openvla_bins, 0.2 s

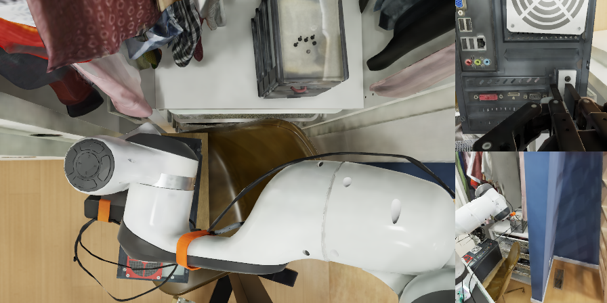R -198 32 777, -5 4 100, -99 -10 -5, 13. Camera 731, 8 -2 -100

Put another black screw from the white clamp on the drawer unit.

128 128 127 128 128 128 37
